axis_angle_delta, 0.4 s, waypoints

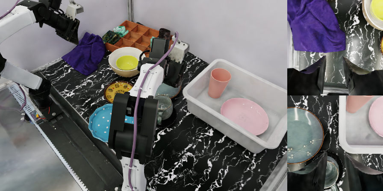R 409 -107 190, 79 1 -61, 11 -98 13, 33. L 257 387 201, 66 7 -75, 10 -99 0, 30. Camera -109 -472 823, 45 48 -76, 73 -68 0

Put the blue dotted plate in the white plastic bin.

right position: -14.9 8.3 -2.6; rotation: -0.58 0.09 0.81 18.8; gripper: 3.3
left position: 0.0 0.0 0.0; gripper: 3.0
